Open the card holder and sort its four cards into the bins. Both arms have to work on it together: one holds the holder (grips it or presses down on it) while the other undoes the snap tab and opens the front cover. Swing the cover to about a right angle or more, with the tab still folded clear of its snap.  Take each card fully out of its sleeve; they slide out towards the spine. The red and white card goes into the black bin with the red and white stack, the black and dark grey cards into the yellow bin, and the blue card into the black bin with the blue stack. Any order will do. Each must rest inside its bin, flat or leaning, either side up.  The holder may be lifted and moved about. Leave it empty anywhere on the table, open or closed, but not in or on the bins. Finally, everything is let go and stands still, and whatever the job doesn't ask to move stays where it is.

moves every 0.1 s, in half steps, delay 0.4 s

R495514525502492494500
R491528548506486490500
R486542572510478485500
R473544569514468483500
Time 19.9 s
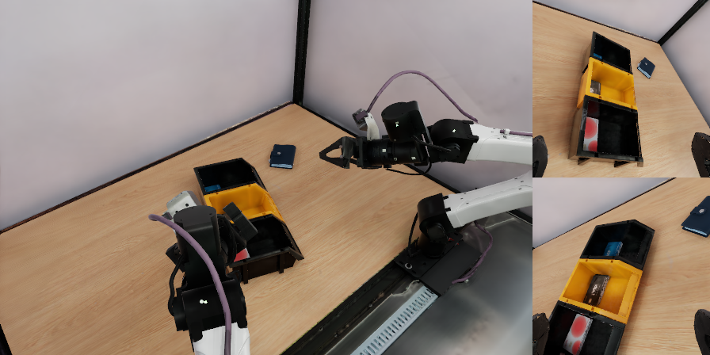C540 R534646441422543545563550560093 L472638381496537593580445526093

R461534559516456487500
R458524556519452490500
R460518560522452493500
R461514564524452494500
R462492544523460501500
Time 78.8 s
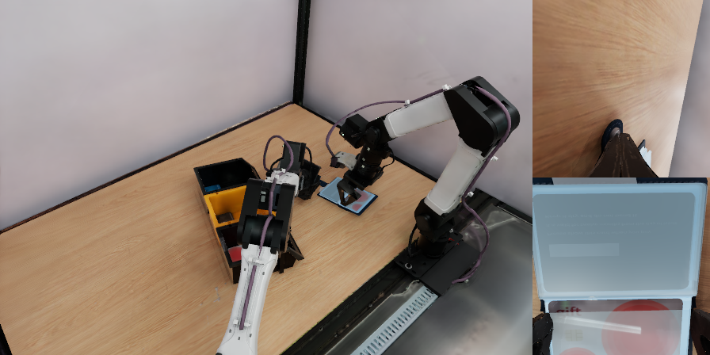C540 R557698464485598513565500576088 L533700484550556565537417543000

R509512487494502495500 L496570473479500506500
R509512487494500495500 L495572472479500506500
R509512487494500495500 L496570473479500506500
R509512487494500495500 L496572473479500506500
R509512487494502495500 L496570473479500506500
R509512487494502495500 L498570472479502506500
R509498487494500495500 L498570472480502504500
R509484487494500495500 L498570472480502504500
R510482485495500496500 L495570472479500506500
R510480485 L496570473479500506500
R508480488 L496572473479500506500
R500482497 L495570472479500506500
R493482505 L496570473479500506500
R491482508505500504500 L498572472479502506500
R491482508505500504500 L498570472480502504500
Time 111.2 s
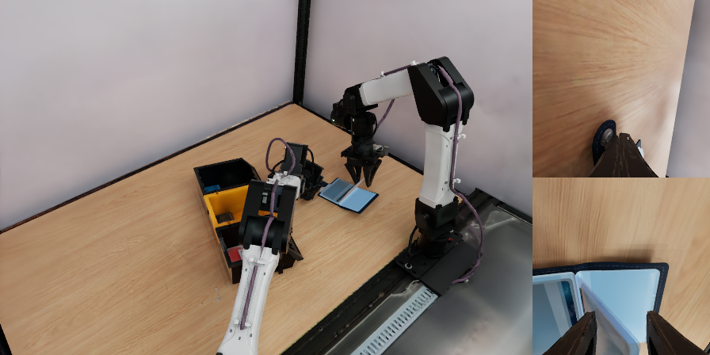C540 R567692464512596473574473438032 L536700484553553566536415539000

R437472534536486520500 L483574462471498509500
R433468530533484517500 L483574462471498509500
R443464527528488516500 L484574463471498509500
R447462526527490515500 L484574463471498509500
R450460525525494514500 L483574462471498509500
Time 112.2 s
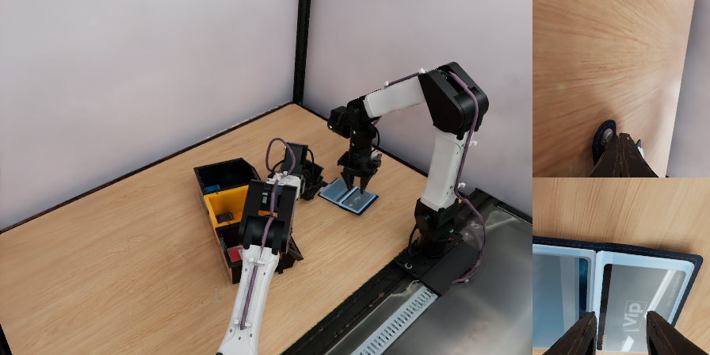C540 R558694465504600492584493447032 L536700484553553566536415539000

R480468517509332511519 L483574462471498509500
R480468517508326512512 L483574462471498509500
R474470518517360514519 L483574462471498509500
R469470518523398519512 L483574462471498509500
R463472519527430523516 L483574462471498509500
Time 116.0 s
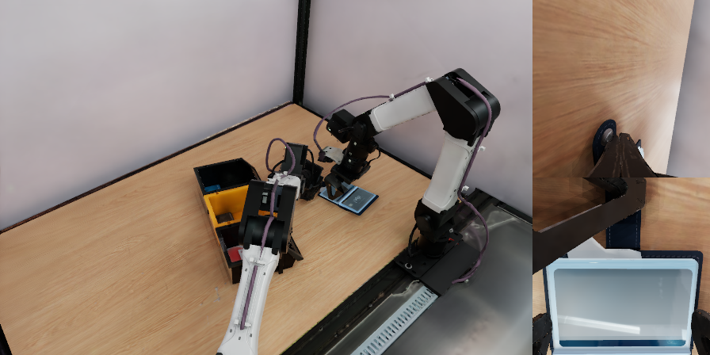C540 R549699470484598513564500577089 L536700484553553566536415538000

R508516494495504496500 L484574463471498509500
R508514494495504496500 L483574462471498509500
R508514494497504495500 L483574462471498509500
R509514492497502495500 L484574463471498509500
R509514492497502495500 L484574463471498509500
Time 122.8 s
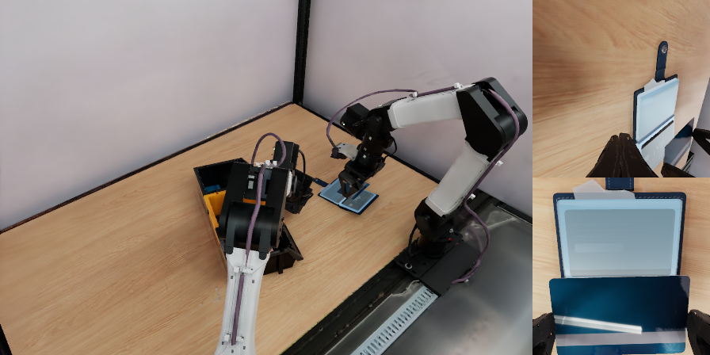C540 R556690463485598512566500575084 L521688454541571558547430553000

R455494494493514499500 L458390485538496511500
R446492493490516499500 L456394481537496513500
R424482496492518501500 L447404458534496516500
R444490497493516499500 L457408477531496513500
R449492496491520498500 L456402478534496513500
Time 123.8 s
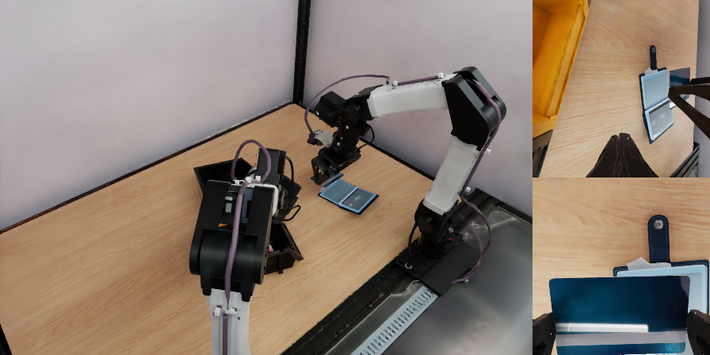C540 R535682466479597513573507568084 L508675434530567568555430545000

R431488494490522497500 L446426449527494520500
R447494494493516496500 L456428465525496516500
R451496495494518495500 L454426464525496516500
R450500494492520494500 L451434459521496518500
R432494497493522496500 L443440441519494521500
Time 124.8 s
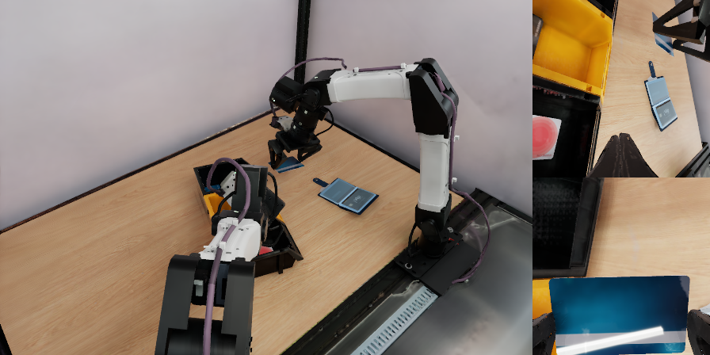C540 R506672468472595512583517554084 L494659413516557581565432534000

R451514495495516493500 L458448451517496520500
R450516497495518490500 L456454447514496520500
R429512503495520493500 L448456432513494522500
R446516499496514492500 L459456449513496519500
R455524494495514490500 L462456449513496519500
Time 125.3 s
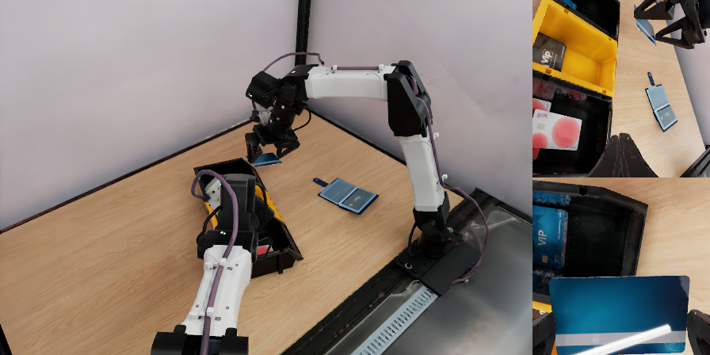C540 R494670468471595511586521547084 L487652404511550586569434530000

R460528495495516488500 L463464445510498519500
R443524499496518492500 L455462433512496520500
R443550499498516490500 L454456424513498522500
R458578493496514486500 L461448425516502521500
R481596494496510483500 L480466449510506516500
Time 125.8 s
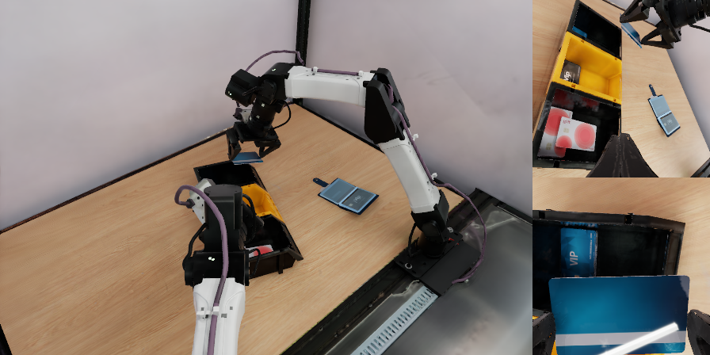C540 R480668470469595511589524540084 L479646393502545589574439530000

R493598499497508485500 L498480475504510511500
R499586502500506487500 L514486493502512507500
R499566502502504491500 L514480499505512507500
R497564503504504493500 L507474501508508506500
R497564503504502493500 L507472501508506506500
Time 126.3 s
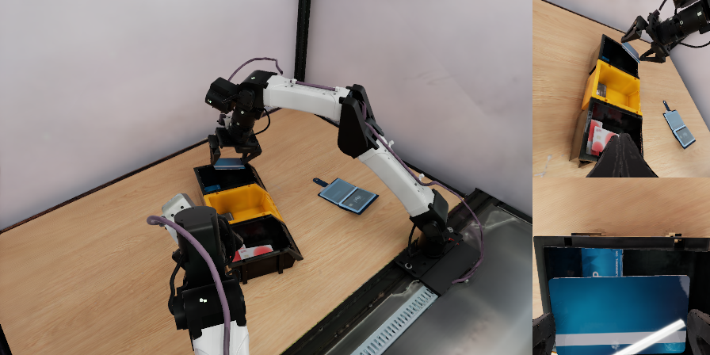C540 R470677470471595510591524534084 L470641381492539592577444531000

R499566502504502493500 L504472501509504505500
R499562502504502493500 L502474501507502504500
R500558503504502493500 L502476501507502504500
R502554501502502491500 L500480500506500502500
R502556501502502491500 L499488502
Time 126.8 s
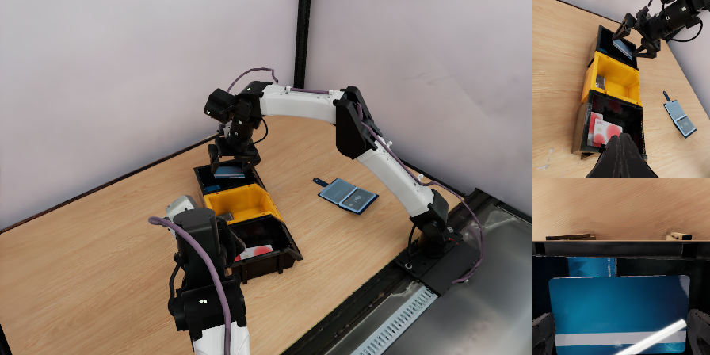C540 R470682470472595510591524533084 L471641380495540591579445528000

R503560500502502491500 L497492500
R506560500501502490500 L497496500
R507554498502502488500 L497496500
R507546498502502491500
R507540498502502491500
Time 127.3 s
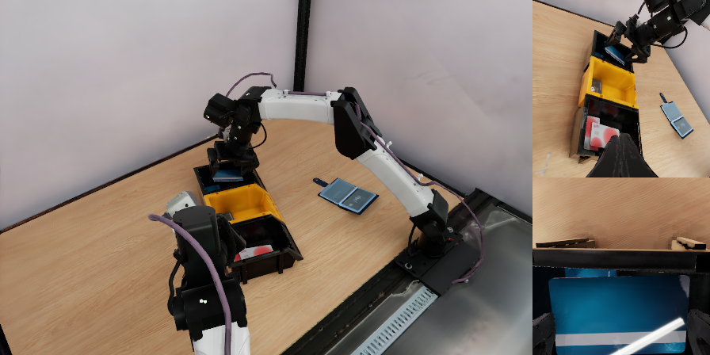C540 R469686471471595510591524533084 L472639380496538592580446526000

R507538498502502491500
R507534498502502491500
R507534498502502491500
R507532498502502491514
R505528497501502493510
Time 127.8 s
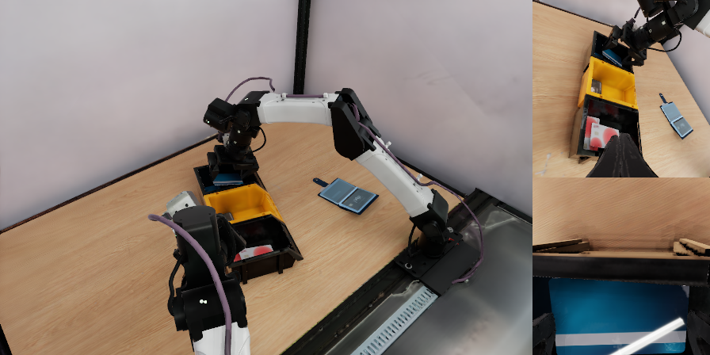C540 R469688470471595510591524533084 L472638380496538592580446526000

R504518495501500496508
R501506498
hold
R499492502
R499490502
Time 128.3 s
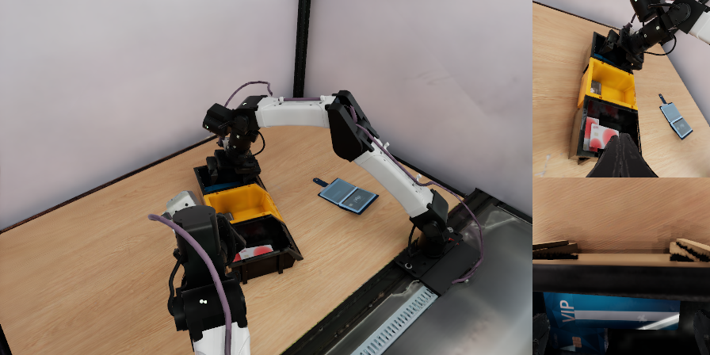C540 R470693470475596511593520532093 L472638381496538593580446526000

R499492502
R500492500
R500492500
R500492500
R500492500
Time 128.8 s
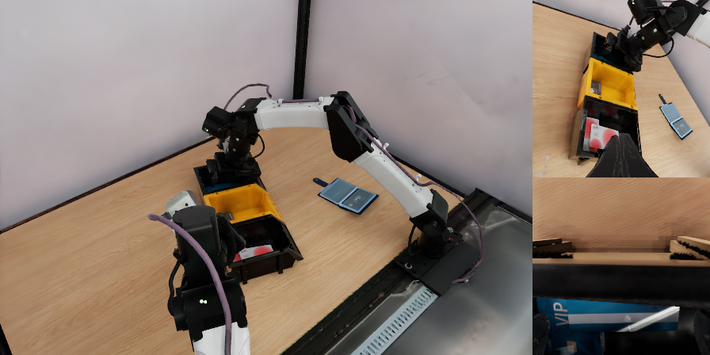C540 R470693470475596511593520532093 L472638381496537593580446526000

R500492500
R500492500
R500494500
R500494500
R500494500
R500494500
R500494500
R500494500
R500494500
R500494500
R500494500
R500494500
R500494500
R500494500
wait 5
R504480498
R505456497
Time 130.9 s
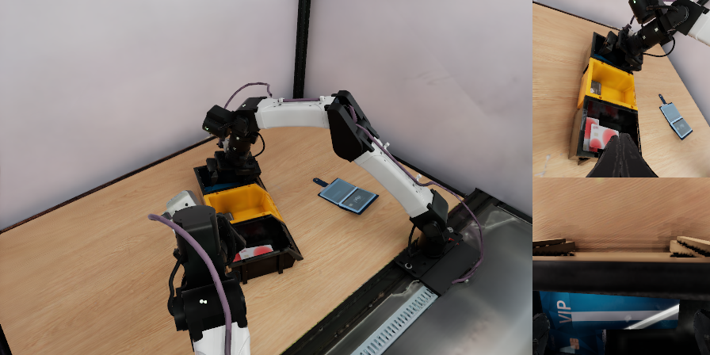C540 R470692470476596511593520532093 L472638381496537593580446526000

R508426496
R505398497
R505404497
R522410493500500500500 L513510522497502495500
R537424490498498496500 L526522543494502492500
R535446490498498493500 L526522543494502492500
R543454492501494496489 L526532556491500489500
R556466493503488497489 L522534561490496487500
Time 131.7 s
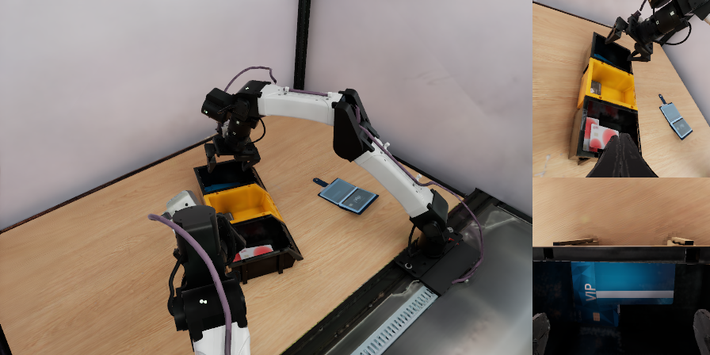C540 R469678470472595513592523533093 L472638381496537593580446526000

R575480492502486494492 L530538570492496485500
R577484502504482498491 L537542576490498484500
R570494510506482502492 L536538575491498482500
R573508510506478500495 L535530577494496482500
R548512509504482501500 L526514556499496486500
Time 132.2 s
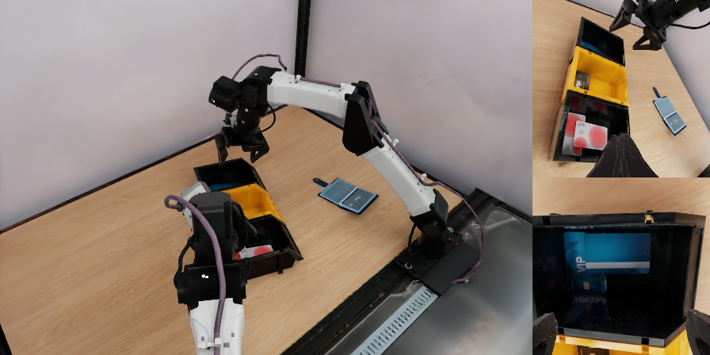C540 R481670466478597510592517535083 L479643391503544590577442525000

R543514508504480501500 L529508559500498487500
R549516507504480501500 L532504561502498486500
R568524503503478497500 L540514573499500486500
R550514506503482500500 L532518556496500489500
R548516509504482501500 L533520554496500489500
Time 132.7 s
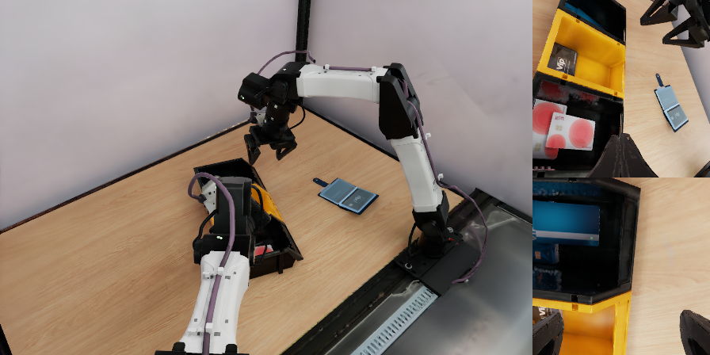C540 R496669466479597511589514543075 L486653403508552585572438531000

R550524506504480501500 L536516557496500486500
R570540501504478495500 L544522572494502485500
R551530504503482497500 L536524554495502488500
R546526508504482498515 L535526551493502486500
R546530508503480500515 L540522552494504485500
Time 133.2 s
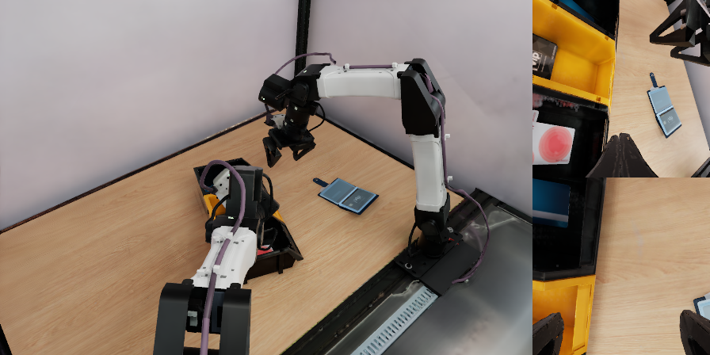C540 R512672465481598510585511552075 L493657416513555583568434533000

R567542504503480497510 L551524567493506484500
R551534504501484496500 L544526550493506486500
R549532505503482497500 L546530547492506485500
R549532505503480497500 L547528550491506482500
R570544501501478496500 L555530565491508482500
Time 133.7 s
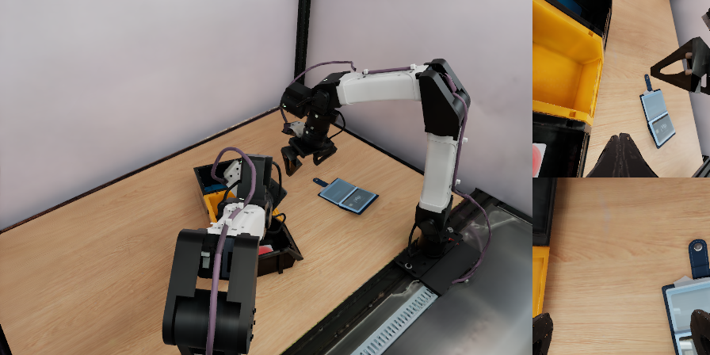C540 R524677465483598510581508558089 L497661427516557581563432536000

R554536504501482496500 L546530547492508485500
R551532504503480497500 L548536543489508485500
R551536504503478497500 L548534546487508484500
R570544501501478496500 L556536563487508481500
R553534503500482497500 L546538542488508487500
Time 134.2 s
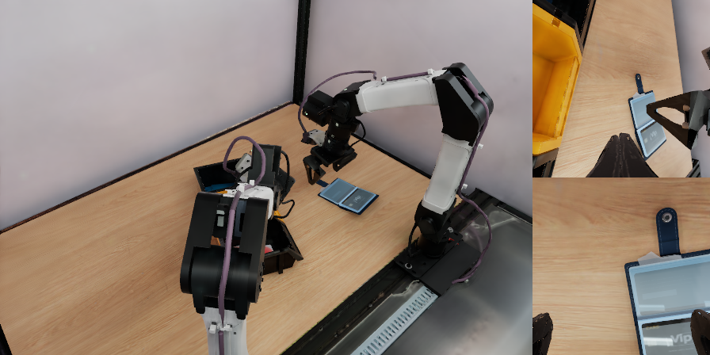C540 R538682464486598511577504564089 L504667439522559577559429538000

R540528502500482497500 L547548534483508486500
R531526503501482498500 L548548536483508486500
R541534501500482497500 L558546555483508483500
R534528500497486497500 L561556557479508482500
R514518502498488499500 L562566550476510482500
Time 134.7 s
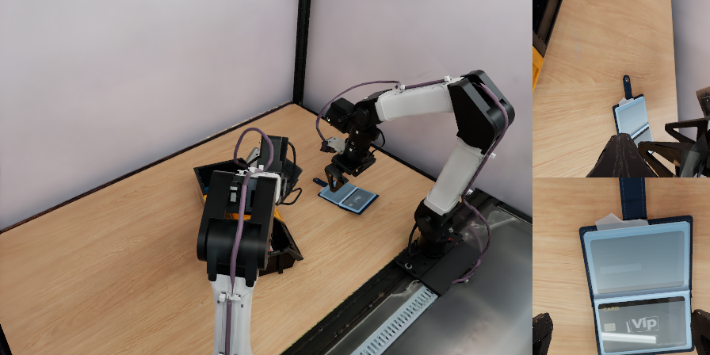C540 R550687464487598512571501571089 L511672451529560575553425539000

R497512503497490500500 L559568548474510481500
R493512502497494500500 L558566546474510481500
R494512500494496500500 L556562539475510484500
R496512499494496500500 L551560530475508486500
R496512499496496499500 L547556516476508488500
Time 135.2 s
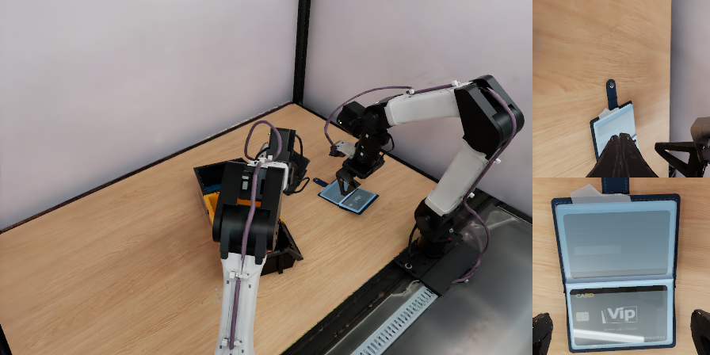C540 R556689464488598513567499574089 L519676466536559572547422541000

R498512499 L536548501478508492500
R500510500 L531544497480508493500
R500504500 L528542495480506493500
L528540498482506493500
L526544494481506494500
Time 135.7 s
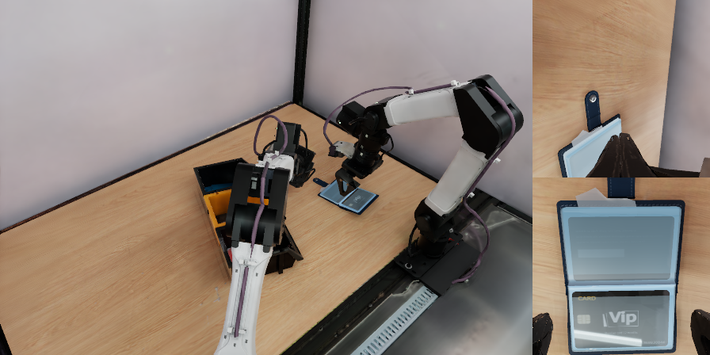C540 R555690464487599511565500576089 L526682477543560568542420544000

L526546491483506496500
L526544491483506496500
L525540492483506496500
L525538492484506497500
L520536486484506497500
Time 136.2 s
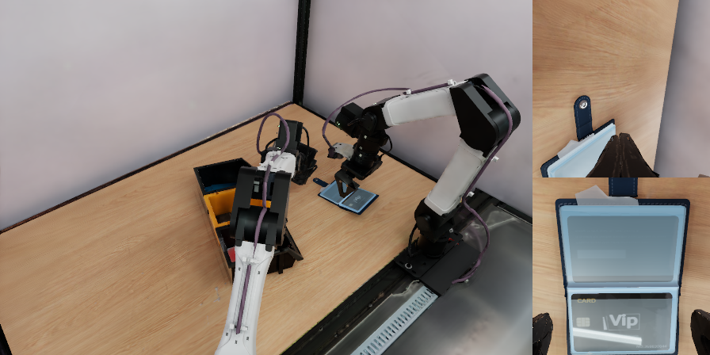C540 R555690464488599511565500576089 L528684481545560566539420546000

L518538479486506498500
L517536477486506498500
L515534479486506498500
L515534479487506500500
L515534479487506500500
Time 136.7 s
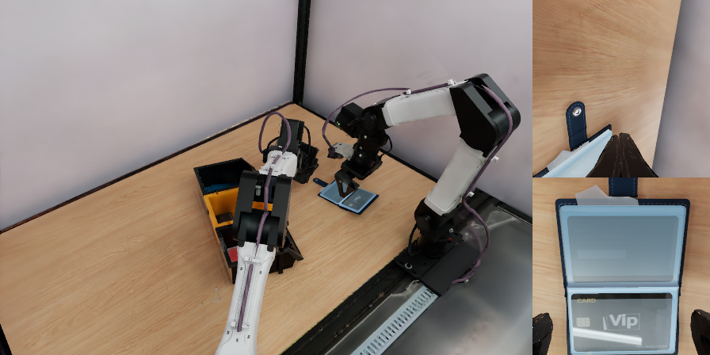C540 R555690464488599511565500576089 L530685482546561565538420547000

L513530482488504498500
L510524485490504499500
L503514490
L498506496
hold
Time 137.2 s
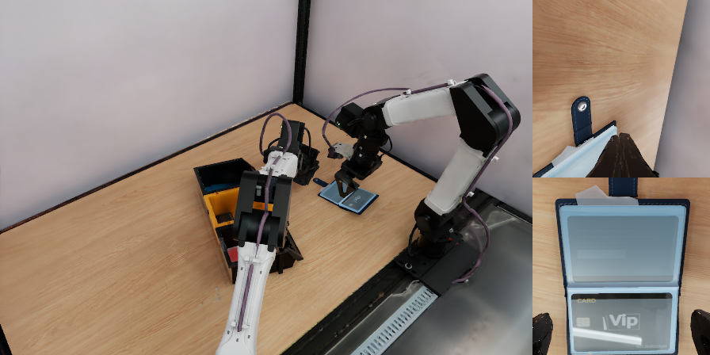C540 R555690464488599511565500576089 L531687481548562562539422549000

L497496503
L496494505
L496494505
L497494503
L496494505
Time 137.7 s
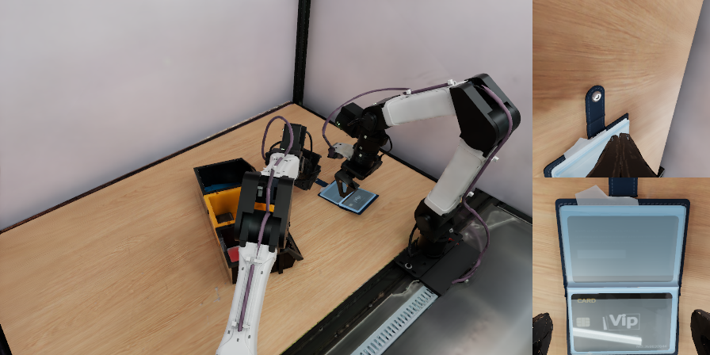C540 R555690464488599511565500576089 L532690479549565559539424552000

L499494504
L499494504
L499496502
L499500502
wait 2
R507512495 L508508512502502501500
R513524490499502502500 L517512523502504501500
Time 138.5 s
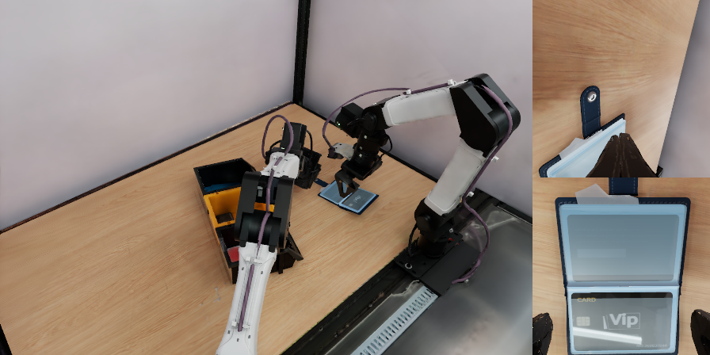C540 R555690464488599510565500576089 L532689480549564559539423551000

R517534486 L519526524
R519542484 L517546511496506502500
R508538491 L512558495493506502500
R498532499506500505500 L512556492496506502500
R495528503506500505500 L511546491
R493528502505500504500 L511542493
R494522500 L509546489
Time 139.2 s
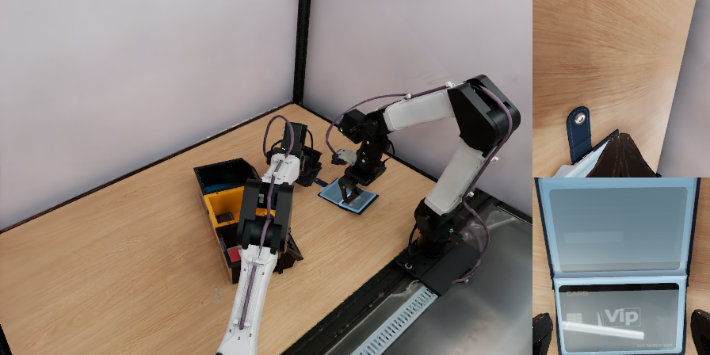C540 R558696462490599508567501574089 L533693484549563560539422550000

R497518497 L507550485
R498514496 L507542485
R501514493 L504542480
R501514493 L499550470492502506500
R501514493 L496556465489502507500
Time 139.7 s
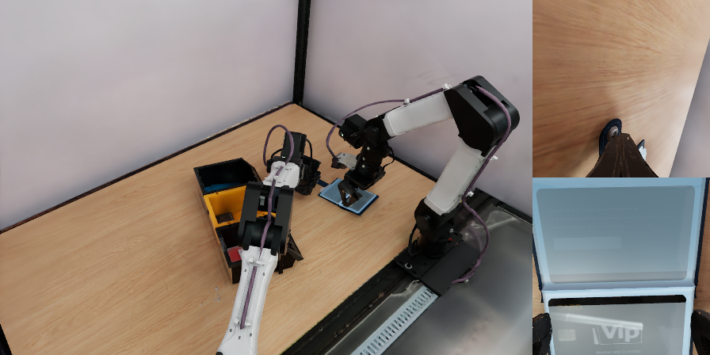C540 R558698463488599511567500574089 L533700484550563560538422549000

R502514494 L495560462485502508500
R502514494 L494564461482502509500
R502512494 L494570458479500509500
R504512493 L493574455479500509500
R504512493 L492580454478500510500
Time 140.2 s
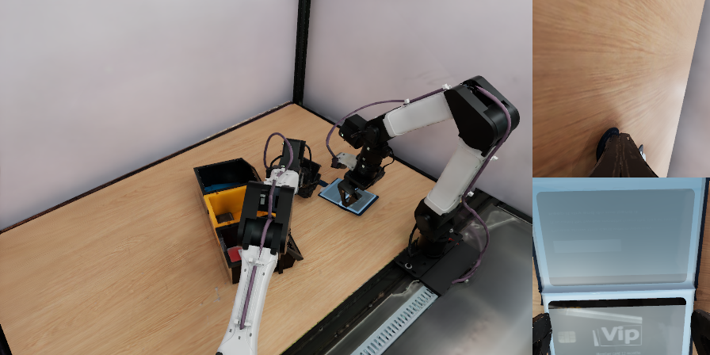C540 R557698463487599511567500574089 L534700485552556564537417543000

R504512493 L492580454475500511500
R504512493 L492578454475500511500
R504512493 L492578454473500511500
R504512493 L492580454473500511500
R504512493 L492578454473500511500
